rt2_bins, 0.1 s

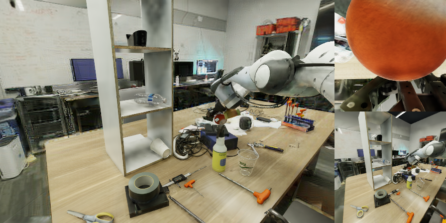R 797 -428 183, 69 1 -72, -1 100 0, 11. Camera 78 430 551, 78 -55 -29, -57 -82 -1

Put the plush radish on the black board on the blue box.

0 129 128 128 128 128 128 254
